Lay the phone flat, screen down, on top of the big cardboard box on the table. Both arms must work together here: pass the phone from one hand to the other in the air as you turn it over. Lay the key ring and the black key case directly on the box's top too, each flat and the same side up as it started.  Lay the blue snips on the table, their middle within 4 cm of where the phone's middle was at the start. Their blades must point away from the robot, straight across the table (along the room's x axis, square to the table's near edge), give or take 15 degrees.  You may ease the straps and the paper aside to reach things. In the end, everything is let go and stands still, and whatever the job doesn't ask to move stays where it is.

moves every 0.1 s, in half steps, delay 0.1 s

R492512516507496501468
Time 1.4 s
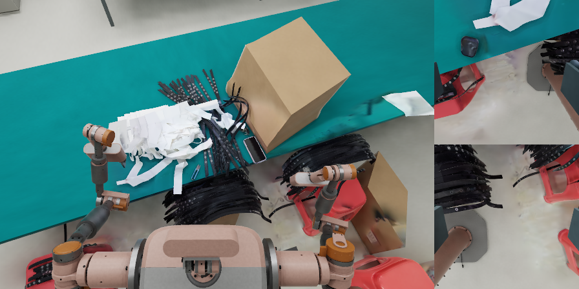C562 R598784353501597522600499497078e612788306 L387780373498600498600502499078e385774330

R478524534513492503468
R460550562523486506486
R445570590535480508500
R436586598539476509500e491548382
R432590599539476509500e493538381
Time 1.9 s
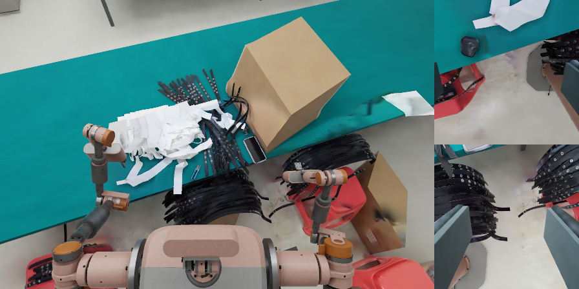C562 R587799375491586551599502514046e609796288 L387780373498600498600502499078e385774330

R433592598539476509500
R432590599541476510500
R435588596538478510500
R437582593535478511500
R452564569525484507500
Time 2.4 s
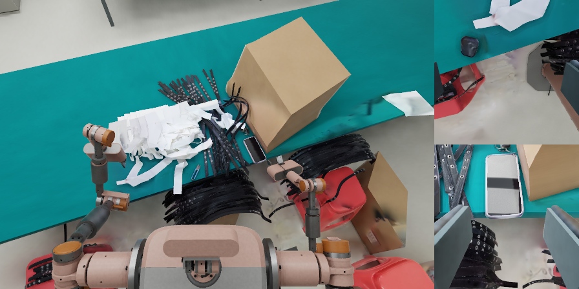C562 R573818399473563573593499535046e608801271 L387780373498600498600502499078e385774330

R467544543515492507500
R481522520507496503500
R491506505
R494500501
R494500501
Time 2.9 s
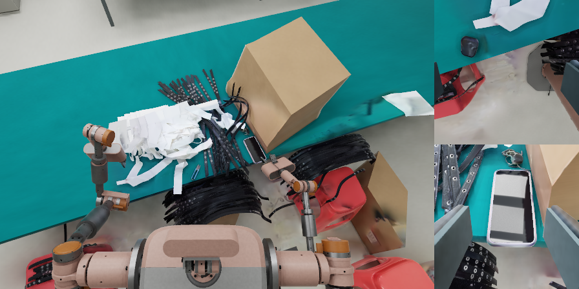C562 R570824405469558575592499539046e607801269 L387780373498600498600502499078e385774330

R494498501
R493498502
R496500502
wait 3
R496510515500502500484
R492522529500504500484
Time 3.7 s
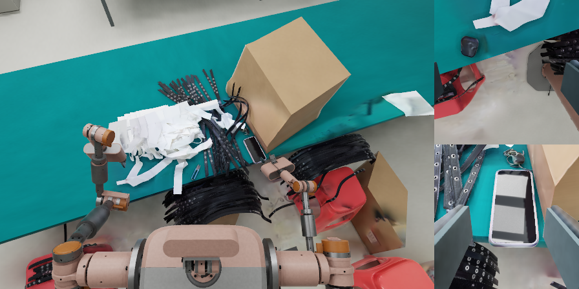C562 R569825405469558575592499538035e605801272 L387780373498600498600502499078e385774330

R482546560500508500494
R475564585500512500500
R471574587499512502500
R471576580499512502500
R481568552500508500500
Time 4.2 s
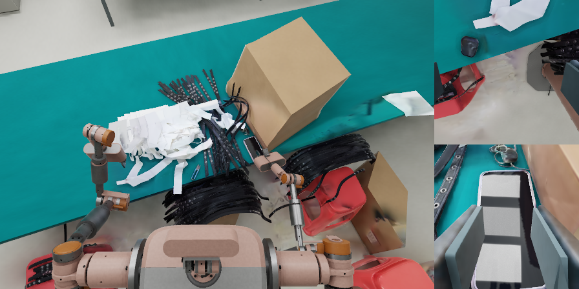C562 R564841424477558578596500529030e596801282 L387780373498600498600502499078e385774330

R489562527
R497552510
R500542500
R503528487
R508518478
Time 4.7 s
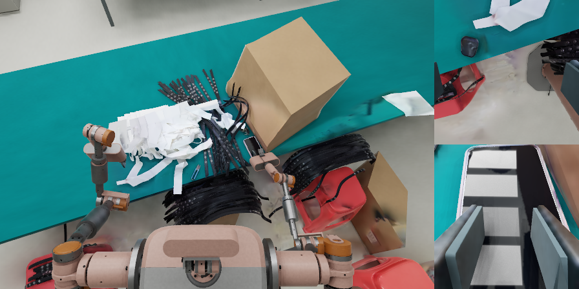C562 R562852427477557579596500528030e594800286 L387780373498600498600502499078e385774330

R511508470
R512506463
R510506469
R508504478
R504504488
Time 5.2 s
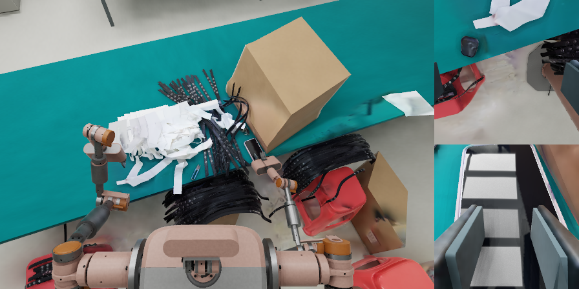C562 R564852421477556580596500527030e595801281 L387780373498600498600502499078e385774330

R502504494
R500492497
R501478498
R504452488500498500516
R508430481500498500516
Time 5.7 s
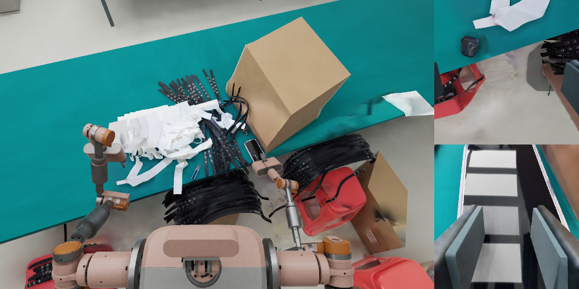C562 R564848419477558578596500529041e597802278 L387780373498600498600502499078e385774330

R520416457500494500500
R529410433501490498500
R532418423503488500500
R532424420502488501500
R528446437500490500500
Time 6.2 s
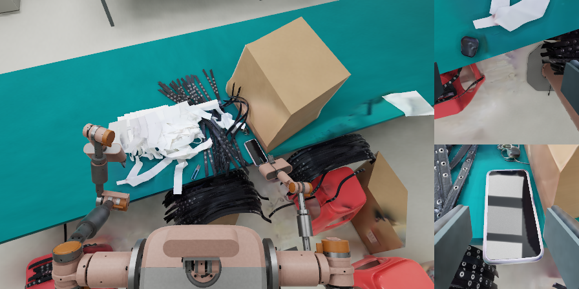C562 R570827403470557576593500537046e606802268 L387780373498600498600502499078e385774330

R520462460500494497500
R511484480
R504494495
hold
hold
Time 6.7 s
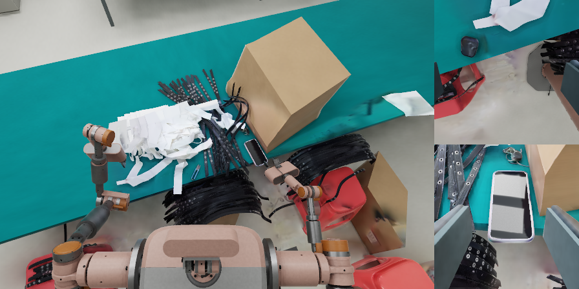C562 R573822398469557576592498539046e611801262 L387780373498600498600502499078e385774330

R500506500500502510500
R500512500499506520500
R504526498497514539500
R504536498494518555500
R505546497492522563500
R505550497493524569500
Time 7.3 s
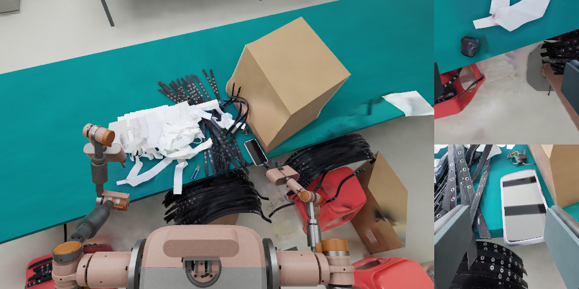C562 R573828398458545579589535528046e607801257 L387780373498600498600502499078e385774330

R507552495492526573500
R505550497492526573500
R504548498492526573500
R506548499491526575500
R504550501492524573500
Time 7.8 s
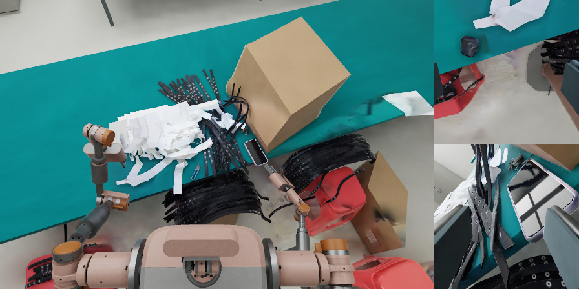C562 R575843396455518588547588506046e591803257 L387780373498600498600502499078e385774330

R503552503494522570500
R501550508495516560500
R497552513494512555500
R497538513497506536500
R498528512500502523500
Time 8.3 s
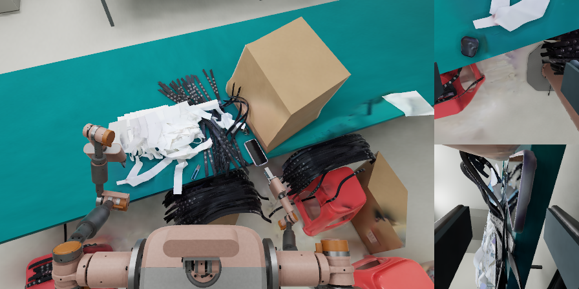C562 R574854398460503592505600499046e582803266 L387780373498600498600502499078e385774330

R499512507500500510500
R502504504
hold
hold
hold
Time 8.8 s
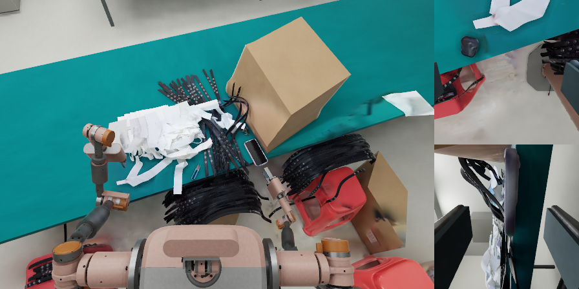C562 R574855399460501592500600499046e582802272 L387780373498600498600502499078e385774330

R494502513
R489502527
R482500545
R476500558
R481500546
R486500530
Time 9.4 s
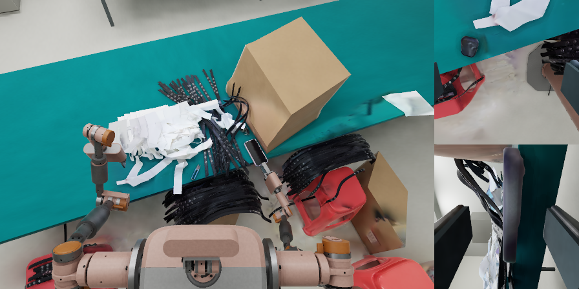C562 R570855409460500592501600500046e582801280 L387780373498600498600502499078e385774330

R494500513502500501460
R499500504502500501460
R500500500500500500474
R500500500500500500488
R500502500500500500488
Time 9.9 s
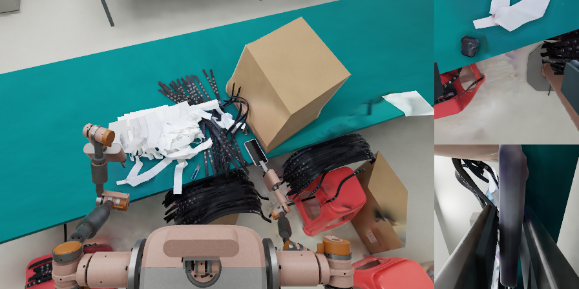C562 R569855411460500592500600500012e582800284 L387780373498600498600502499078e385774330

R502500501500502500488
hold
hold
hold
hold
R497486497 L517500504509508502468
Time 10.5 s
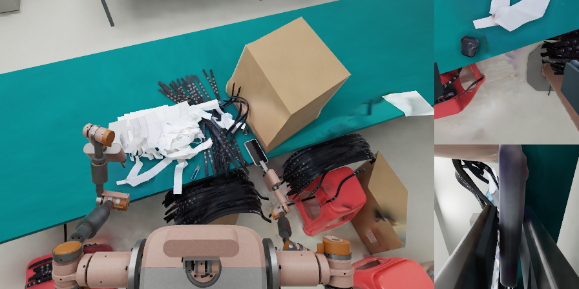C562 R569855411460500592500600500012e581800282 L387780373498600498600502499078e385775329

R495472496 L535500511515516504468
R485442490501498498490 L572500520529530508487
R476416485501496498490 L601500528541542513500
R463390483503492497490 L624500528550552515500
R454378483503492497490 L631498529553556517500
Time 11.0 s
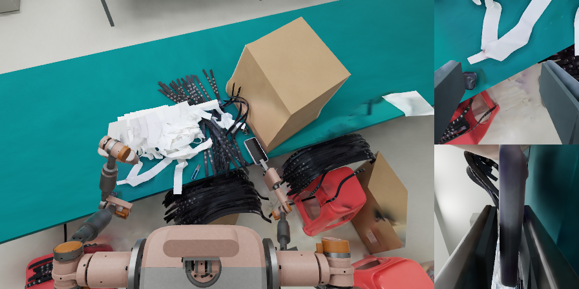C562 R565840408459502591500600498012e578802271 L407779379494595530595515473049e393780323

R450374482503490497490 L634500529553558517500e631570415
R447372483503490497490e527506445 L633502530549554516500
R469422488503494497490e532504467 L594504512533530504500e708554368
R467426486503494497490 L588502512532530508500e629540376
R478448492 L566504507522518502500
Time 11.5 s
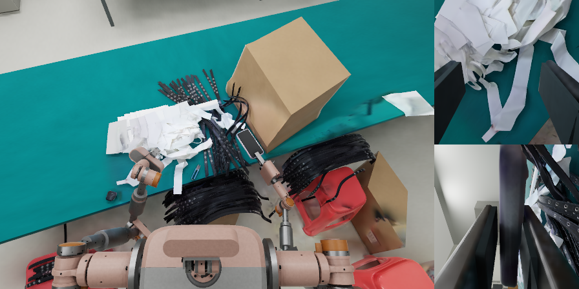C562 R555813405453501588500600499012e580803259 L436778387503575566573544448048e416792304

R491478495 L523506498504506501500
hold
hold
hold
hold
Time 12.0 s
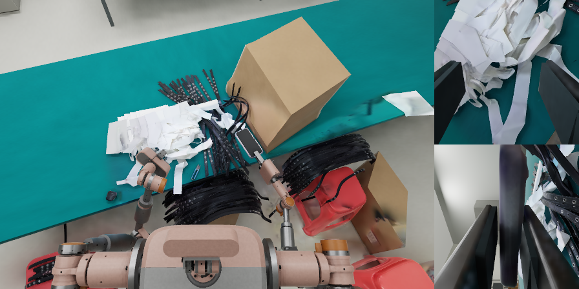C562 R554811405452501588501600499012e582803257 L438778387504574568572545447048e418795298

R494484498 L518500507504504501500
R488472496500498500490 L537500515509508502500
R477444494500494500490 L573500528517518504500e442508515
R469422490500494500490 L600502535525526507500e420508525
R463406488503492497490 L615502536534538515500
R462402487503492497490 L620502533541544516500
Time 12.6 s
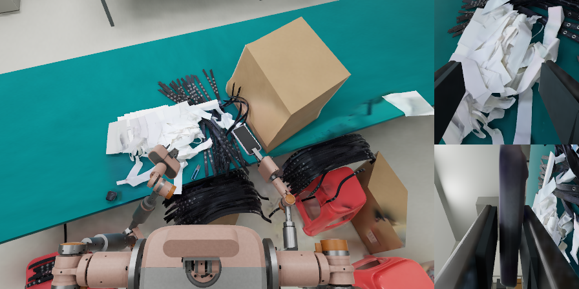C562 R548796403449501586499600498012e586803257 L457777394514560579560558445048e407796300

R463408488503492497490 L618500526547550515500e402504510
R468410489505494497490 L616502519550554518500e395498512
R478434492504496498490 L610502517553554520500
R485454496 L613502517555556519500
R491478498 L610504517555556519500
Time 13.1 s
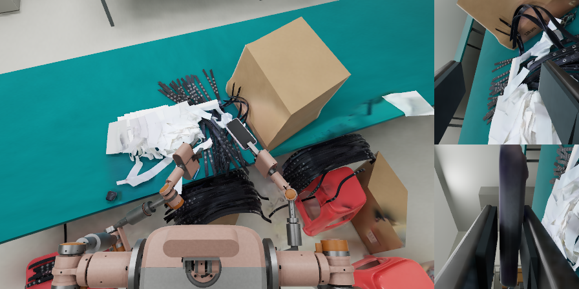C562 R540778401444501583500600499012e590804260 L489776400549525584525588459048e390795303

R497492500 L609502519555556519500e483484527
L603502516551552516500e509486530
L597500520545546511500
L569502517532532511500
L544504513521522506500
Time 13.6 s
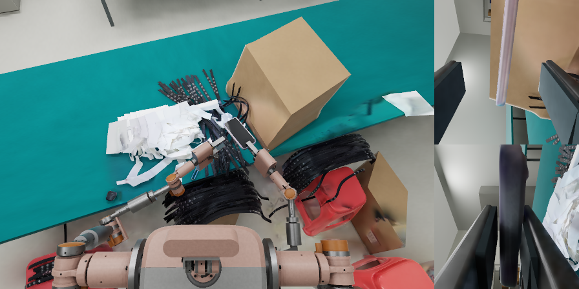C562 R539777401444501583501600499012e589804261 L514777403580502560502600495048e386790311

L521500506510512503500
L505500504
hold
hold
hold
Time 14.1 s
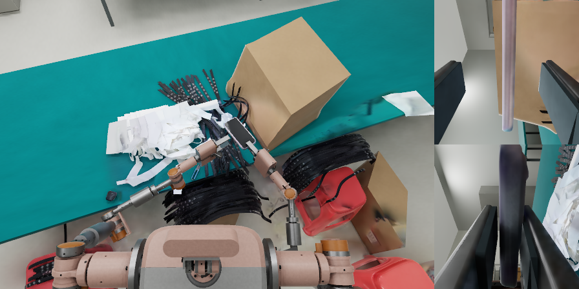C562 R539777401444501583501600499012e589804261 L517776404583500556500600500048e390788315

hold
L512502510
L525504520500504500500
L543504533500506500500
L554504541500506500500
L546500532
L528498520
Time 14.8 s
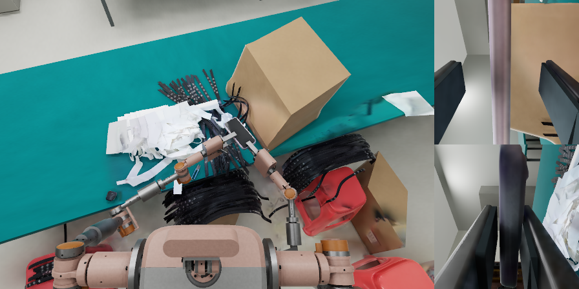C562 R539777401444501583501600499012e589804261 L527778412585500553500600500048e398785319

L514498509500500500460
L505498504500500500460
L500500500500500500472
L500500500500500500488
L500500500500500500489
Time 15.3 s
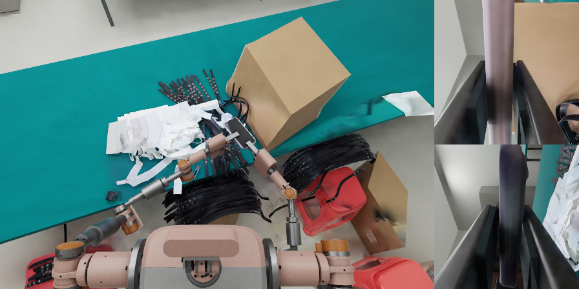C562 R539777401444501583501600500012e589804261 L528777412585500552500600500012e401784321

L500500500500500500489
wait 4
R500500500500498500534
R500500500500498500534
R500500500500500500521
hold
hold
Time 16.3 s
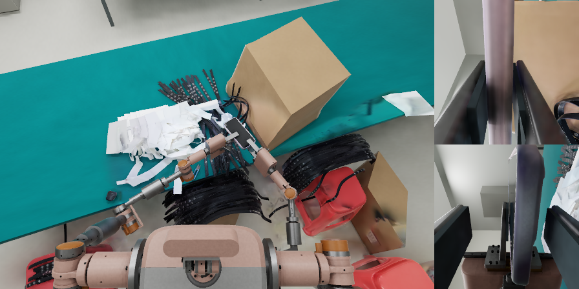C562 R539776401444500583500600500046e589804260 L528778413585501553500600499013e401784320

hold
R504500488
R512500476
R516500459500504500500 L500500500489500491490
R517502444498506499500 L497500500477498484490
R502506447498514499500 L496502499454498471490
R488508454500522500500 L494500498436498455490
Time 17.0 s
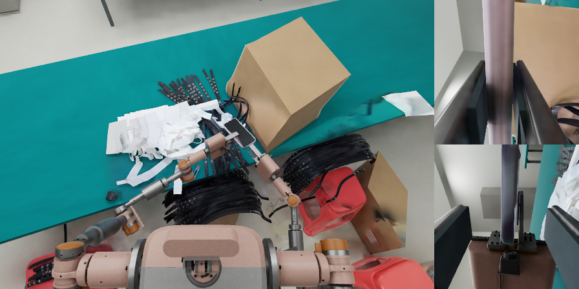C562 R544776391449500586501600500046e588803251 L528778413584500554513597480012e402785319

R478506470499518502500 L493500497425496449490
R473506483499514502500 L493498497420496446490
R485504493500510500500e485496483 L491500498419496444490
R494500498e515502497 L491500498419496444490
L493500497419498444490
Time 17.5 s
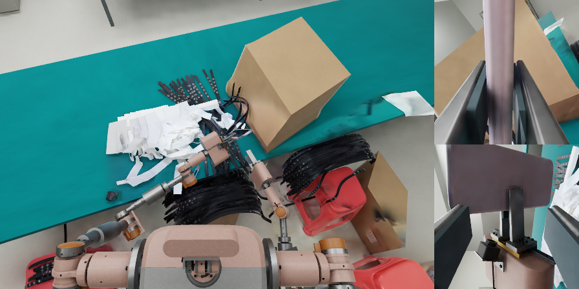C562 R538777387459500591500600500046e578801240 L526778412582499557552542426013e403789314

L493498497417498443490
L491498498420496443490
Re519502502 L491498498421496441490
Re522504505 L493500497421496438490
L491500498421496438490
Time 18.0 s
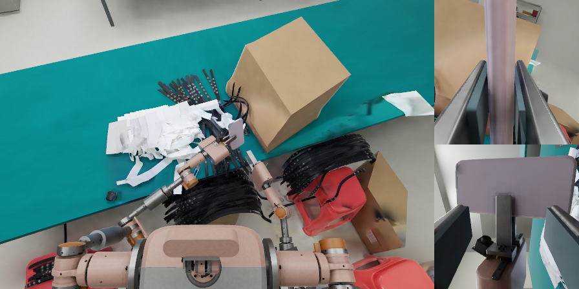C562 R539778387459501591501600499046e581801240 L524778411580499560553452430013e409792307

L490500497422496437490
L491500498424496438490
L491498498427496441490
Re519502505 L493498497430496446490
Re519502505 L496496499450496460490e511502486
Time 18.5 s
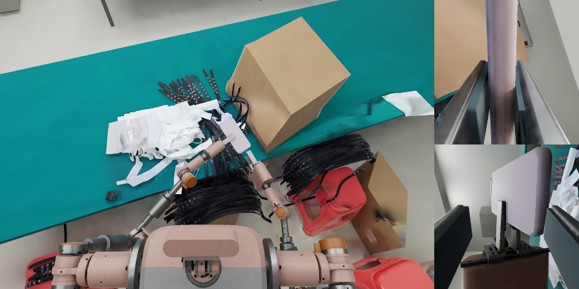C562 R539778387459501591500600499046e582801240 L522778410577500564510401488013e418795296

L497498500472498477490
L497502500488500490490
hold
hold
hold
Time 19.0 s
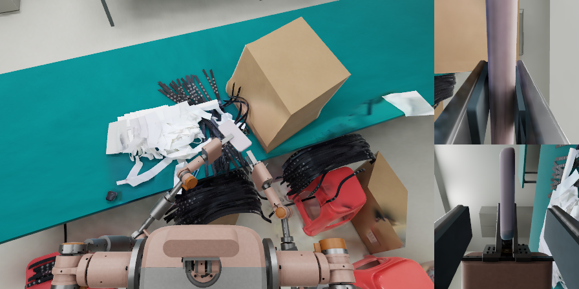C562 R539778387459501591500600499046e584801241 L522778410577500564500400500013e420795294

hold
hold
hold
R494500513500502500500
R487498528500506500500
R479498548499506502500
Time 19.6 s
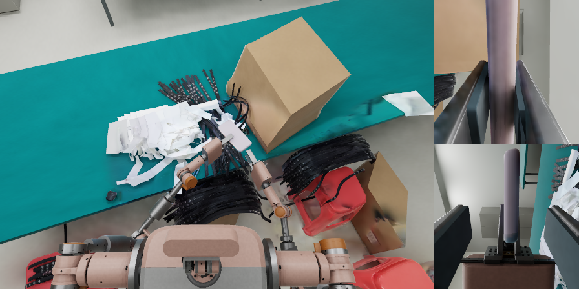C562 R537777389461500592501600500046e582802244 L522778410577500564500400500013e420795294

R472498563499506502500
R481496552e480504550
R486498533e508506538
R494500513501500498460
R499500504501500498460
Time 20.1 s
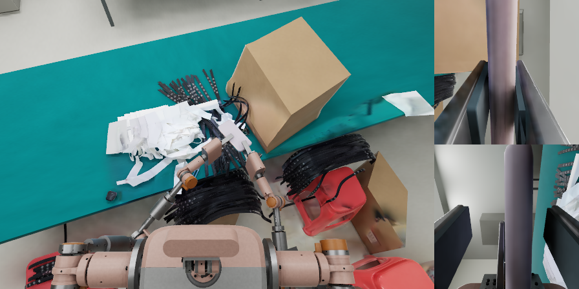C562 R534777400464500593500600499027e575802252 L522778410577500564500400500013e420795294

R499500502500500500473
R500500500500500500488
R500500500500500500488
R500502500500500500488
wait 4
L500498500500500500535
L500500500500500500535
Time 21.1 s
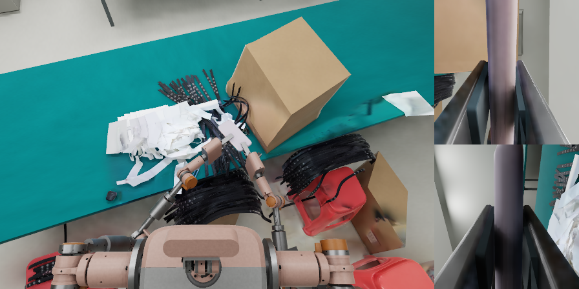C562 R534778400464501593501600499012e575802253 L522777410576500564500400500025e420796294

L500500500500500500521
hold
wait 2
L486502486
L470502473
R516496513 L446524461497506516500
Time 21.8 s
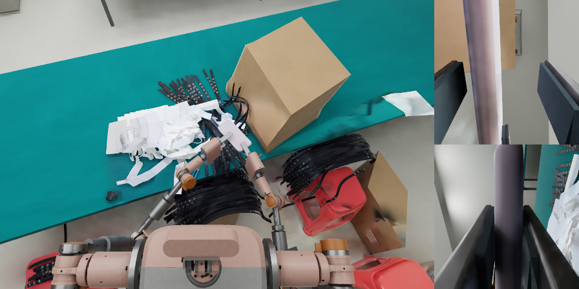C562 R534778400464501593501600499012e577803254 L518776408576499565499400499047e414796295

R531494525e537506530 L430544456498512532500e390514511
R566482543e552508547 L426572468498522553500e356492563
R594470553501504498490 L432594479500530570500
R615452552500508500490 L433602487498532576500
R624442547500510500490 L435606491498534578500
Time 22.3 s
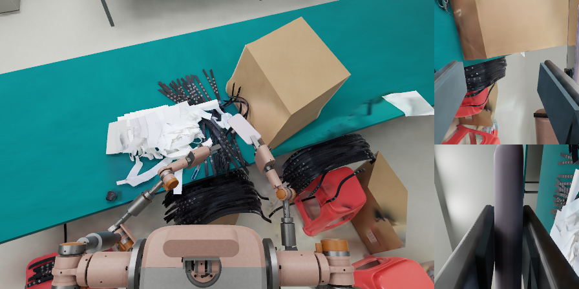C562 R551773410465502594501600498012e585803264 L502797400578540548546411498047e392792307

R628434545503512500490 L435606494498534578500
R631434545501512498490 L434606493497532577500
R629446551500508500490 L434604493497532577500e529446570
R624460557501506498490 L435604494497532577500e562462550
R621480570 L444596493496530571500
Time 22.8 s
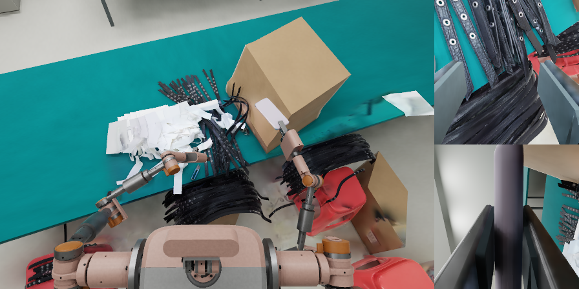C562 R585758424472501596501600499012e599800282 L483828397538589525591468475047e390777329

R622492581 L446592490496530571500
R624500585e560466572 L458566494497522552500e575490509
R622504584e546462573 L473544499499512533500e563512486
R621502586 L491522495499504514500
R620504587 L500508497
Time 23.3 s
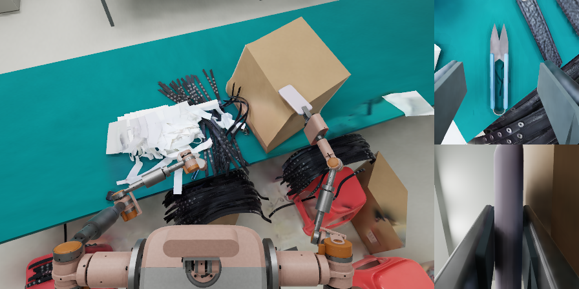C562 R612759443472502596502600499012e613791299 L475841396509598520592500462047e402773332

R615502583 Le514514486
R609498578 Le515516484
R578500556
R552500537
R525498517
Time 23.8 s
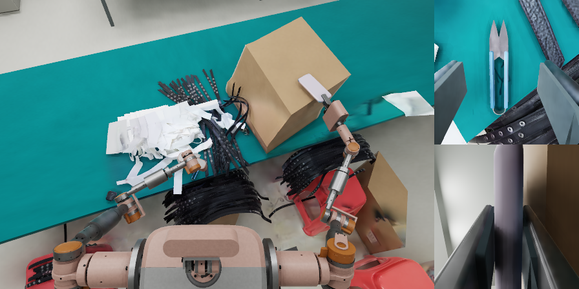C562 R636759460474501596502600499012e621780314 L476841396509598520592499462047e404775331

R508498506
hold
hold
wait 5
R501508498 L500510500500500500494
R501516498 L497522500500500500494
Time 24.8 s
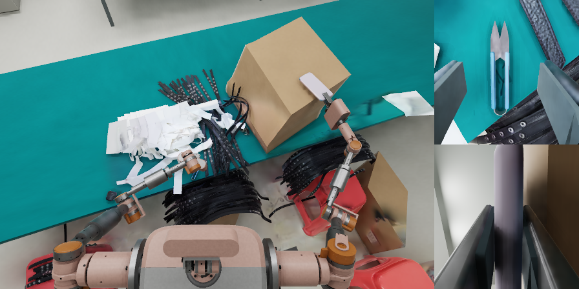C562 R636760460473501596501600499012e621778316 L475841396508598520592500462044e405775330

R501526498 L496542502
R501530498 L496558502
R498524499 L497556500e516518480
R500516500 L498548499e519516480
R500508500499502502522 L501530498
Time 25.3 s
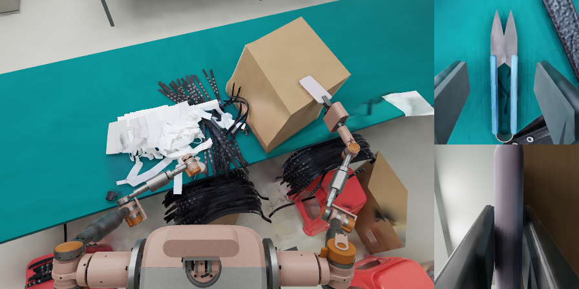C562 R637765460473501596501600499012e620779316 L475853397508598520592500462042e406778328

R500504500499502502522 L500518500
R498502499500500500511 L500506500500500500460
L500502500500500500460
L500500500500500500479
L500500500500500500487
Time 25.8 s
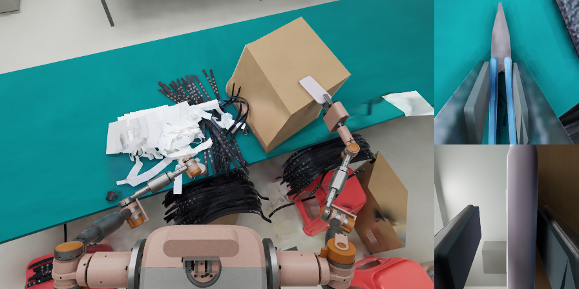C562 R637764460474500597500600500034e620779315 L475856397508598520592500462014e408779326

L500500500500500500487
L500500500500500500487
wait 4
R507500488 L500488500
R516500474 L500476500
R528498453498494499500 L510450503500494497490
R539492436494490498500 L521432506499488494490
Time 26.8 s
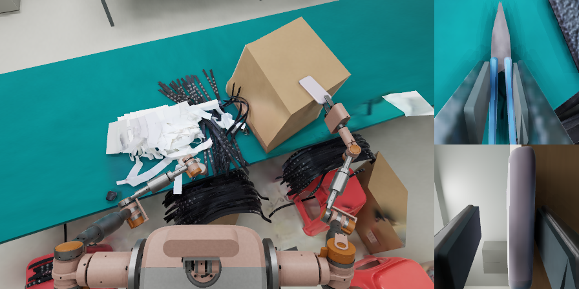C562 R641764453471501596500600498034e624778314 L475850396508598519594499465014e410777327

R531484456491484495500 L545412514500478487490
R510480482488476493500 L563406515501466483490
R489482520489480494500 L580398519502460478490
R476486545493488497500 L587398519500456477490
R467492553497494500500 L590400519500454477490e546452529
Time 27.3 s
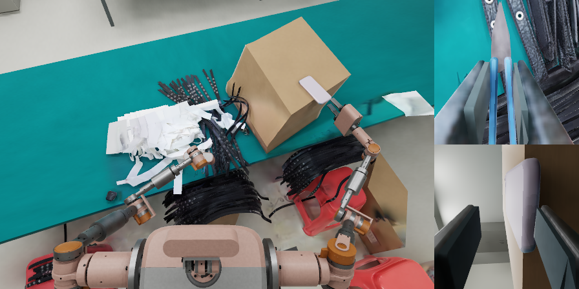C562 R640760454458510590504600491034e631772317 L493825401518595524598482501014e417769332

R466496555 L587402519500454477490e522430552
R467498553 L576408521501462480490
R467500550 L573412521501464483490
R477500535 L553438514502474488490
R483500525 L532456511505486494490
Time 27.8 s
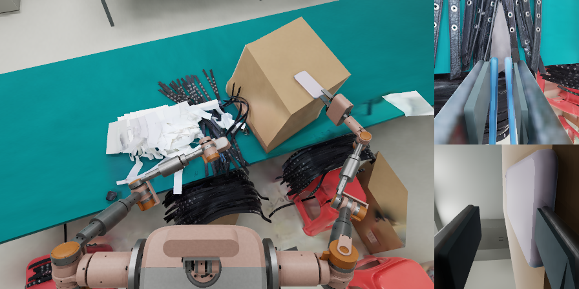C562 R633760465457510590504600491034e628766325 L511804405525592531589466531014e422756341

R493500512 L513480506503494497490
R497500503 L504494501
hold
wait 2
R490500484499500494500
R477498468502498488500
